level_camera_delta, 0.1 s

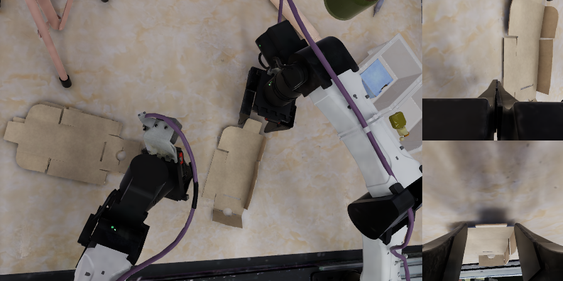R 266 679 83, -1 99 -13, 96 -3 -27, 60. L 118 665 -21, 65 60 46, 74 -64 -21, 0. Camera 703, 24 97 6, 97 -24 0

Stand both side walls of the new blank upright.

R501509504501500501499 L500500499500500500500
